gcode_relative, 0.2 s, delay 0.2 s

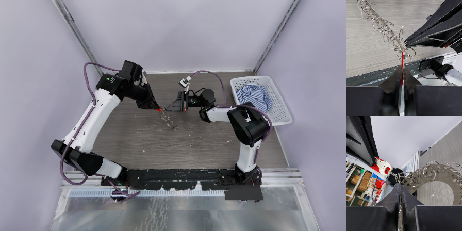R 289 54 221, -6 99 14, 56 16 -81, 3. L 269 104 272, 32 -47 -83, 12 -84 52, 4. Camera -112 15 856, 49 2 -87, 0 -100 -3

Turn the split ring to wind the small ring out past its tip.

T1 G91 G1 X0.6 Y-0.6 Z-0.4 A0.0 B0.0 C0.0 S0.0
T2 G91 G1 X0.1 Y0.3 Z-0.4 A0.1 B-0.2 C0.0 S0.0
